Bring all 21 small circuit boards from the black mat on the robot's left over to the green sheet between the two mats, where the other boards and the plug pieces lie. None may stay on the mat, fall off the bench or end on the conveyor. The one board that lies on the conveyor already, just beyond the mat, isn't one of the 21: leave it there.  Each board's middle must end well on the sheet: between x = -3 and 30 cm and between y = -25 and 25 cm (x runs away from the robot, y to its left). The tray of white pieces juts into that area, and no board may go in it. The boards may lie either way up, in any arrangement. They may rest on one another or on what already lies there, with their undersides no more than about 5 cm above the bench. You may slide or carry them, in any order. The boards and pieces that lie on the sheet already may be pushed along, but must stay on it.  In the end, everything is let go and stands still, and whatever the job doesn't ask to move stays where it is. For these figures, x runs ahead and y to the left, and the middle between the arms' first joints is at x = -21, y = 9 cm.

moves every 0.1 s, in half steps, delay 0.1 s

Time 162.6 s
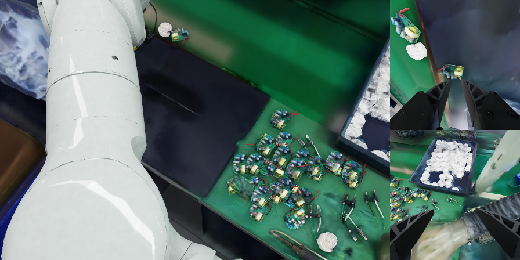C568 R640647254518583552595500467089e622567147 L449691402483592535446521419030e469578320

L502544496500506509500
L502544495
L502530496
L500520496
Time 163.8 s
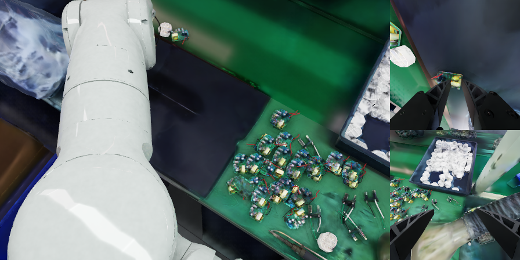C568 R640647254518583552595500467089e622567147 L450699402481592535443519420021e471585319

L500480500500500500480
L500462500500500500480
L509432492500502500480
L521414481
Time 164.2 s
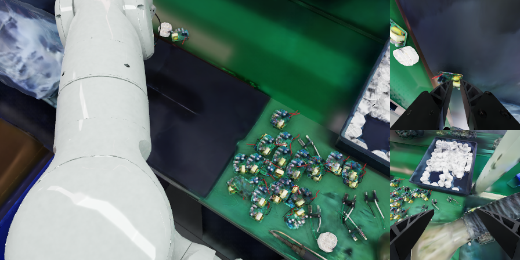C568 R640647254518583552595500467089e622567147 L450693400480592534442517421021e471576320

L559418453502508496490
L584432429502516496490
L604464404498520497490
L610480401501520497490
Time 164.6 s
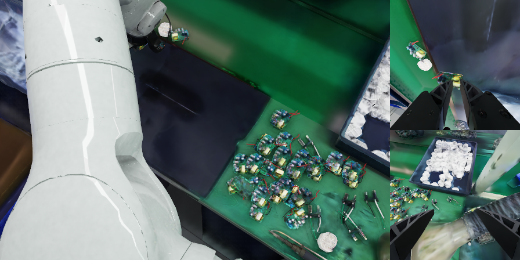C568 R640647254518583552595500467089e622567147 L463681387483591537435518426021e470555319

L612494393499520498490
L610496390497522499490
L611498391499522498490
L611498391499522498490
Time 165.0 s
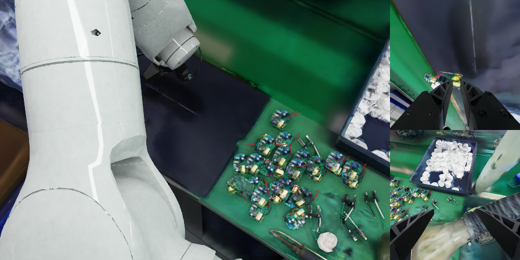C568 R640647254518583552595500467089e622567147 L485680365489591540425519436021e475546318

L610500390497522499490
L610500390497522499490
L609502388497522499490
L607504384497522499490
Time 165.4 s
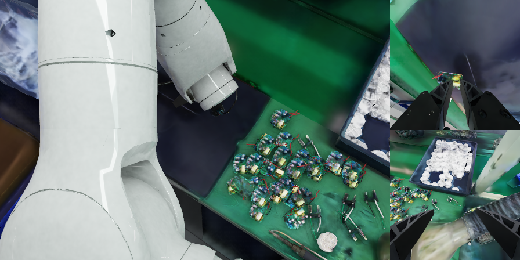C568 R640647254518583552595500467089e622567147 L507680344495591541417519448021e485545317

L607504384497522499490e560522501
L606504383496522500490
L606504383496522500490
L607504384497522499490
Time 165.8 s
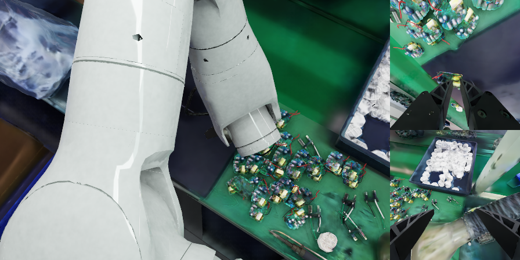C568 R640647254518583552595500467089e622567147 L528680323501591541410519460021e499549316

L604512386497522499490e607530470
L602518387497522499490e616528457
L579524416500518500490
L556534436498512501490
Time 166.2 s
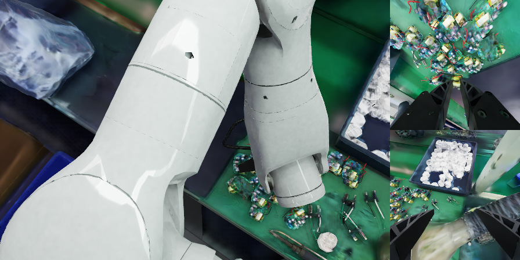C568 R640647254518583552595500467089e622567147 L547682303507591540406519473021e516554311

L525538467e554526470
L509536483e545516470
L500526500
L499520498
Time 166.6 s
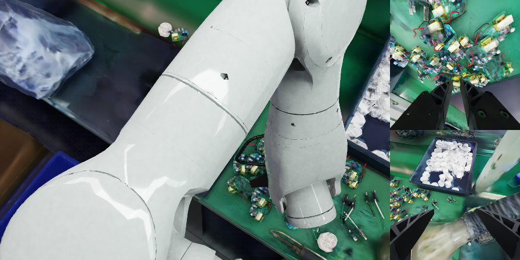C568 R640647254518583552595500467089e622567147 L551689299507592539405519475021e525559306

L499512498e517500486
L499506498e515494487
hold
hold
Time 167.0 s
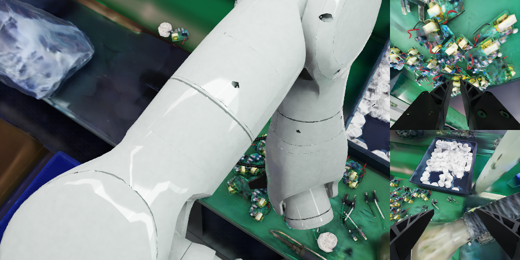C568 R640647254518583552595500467089e622567147 L550690298507592539405518475021e527559304

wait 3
L500500500500500500514
L500498500500500500511
L500490500500500500509e518476479
L499482498e521464472
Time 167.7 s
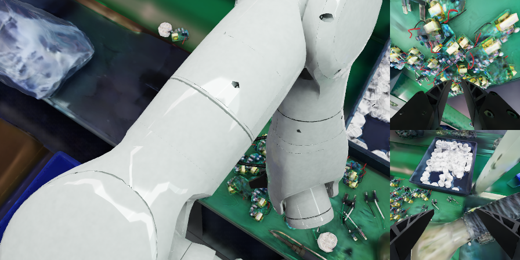C568 R640647254518583552595500467089e622567147 L550689298507592538405518474030e528555303

L500458516498504501500
L498444529494502501500
L494428570485500502500
L489422598474500503500
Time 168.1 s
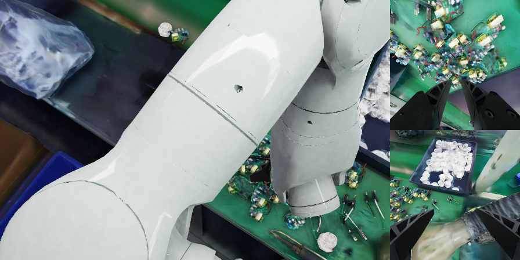C568 R640647254518583552595500467089e622567147 L549681301506595529404514475030e524544301

L485416632475496505500
L486418639472496504500
L488430626474496503500
L488444613479496503500
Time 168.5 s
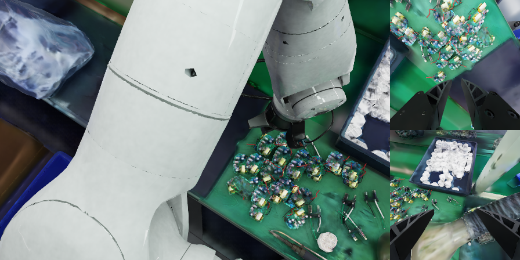C568 R640647254518583552595500467089e622567147 L546666325501600507404503472030e512531304

L494468570487498501500
L496486541494498501500
L496500509
L498502504
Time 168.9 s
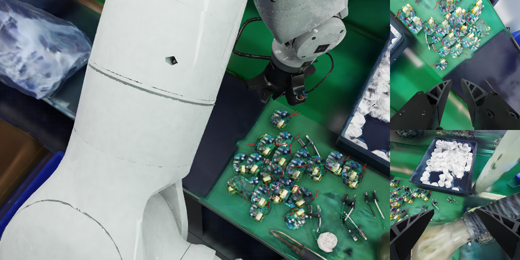C568 R640647254518583552595500467089e622567147 L545662335500600500404500472030e507531306

hold
hold
hold
hold
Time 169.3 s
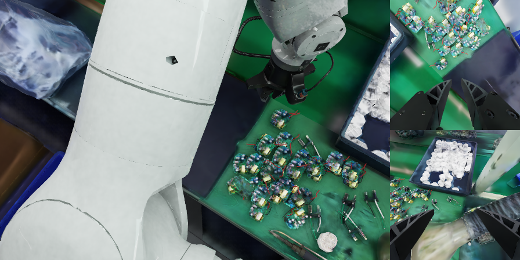C568 R640647254518583552595500467089e622567147 L545662335500600500404500472030e507532306

hold
hold
hold
hold
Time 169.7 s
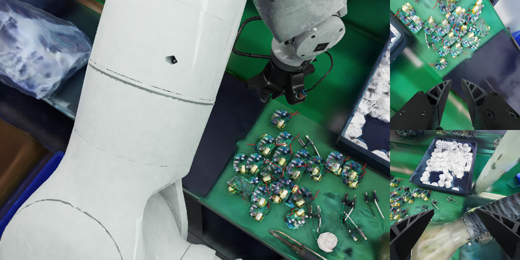C568 R640647254518583552595500467089e622567147 L545662334500600500404500471030e507532306

hold
hold
hold
hold
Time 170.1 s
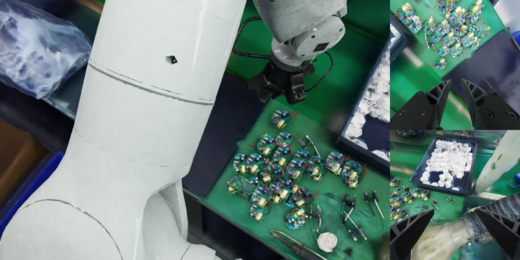C568 R640647254518583552595500467089e622567147 L545662334500600500404500471030e507532306

done
